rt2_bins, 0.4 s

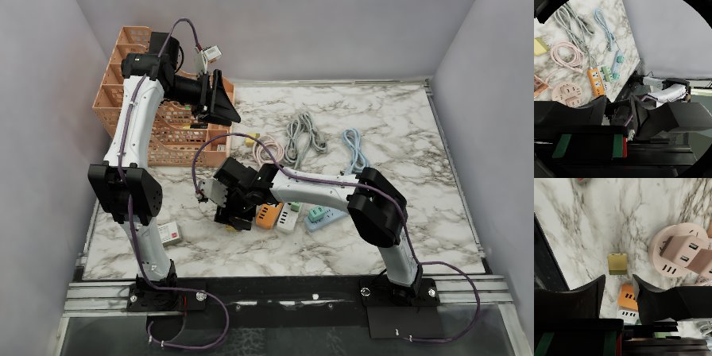R 203 121 60, 5 48 -87, 99 -11 0, 54. L 351 123 311, 9 -88 -47, -42 -46 78, 51. Camera -180 46 948, 50 -1 -87, -2 -100 0

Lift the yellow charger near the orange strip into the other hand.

0 128 128 128 128 128 127 93 128 128 128 128 128 128 107
